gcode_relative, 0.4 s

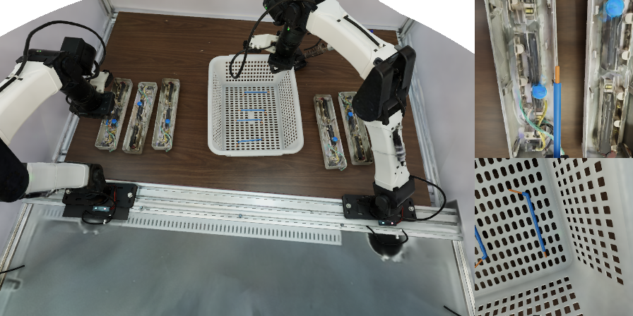R 384 -91 134, 15 15 -98, 97 -20 12, 19. L 206 390 101, 13 -1 -99, -5 -100 0, 3. Camera -201 4 776, 40 1 -92, 5 -100 1

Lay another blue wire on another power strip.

T1 G91 G1 X1.3 Y2.8 Z-26.8 A-1.4 B0.3 C5.0 S20.2
T2 G91 G1 X0.0 Y13.8 Z-3.5 A-0.1 B0.0 C2.2 S0.0
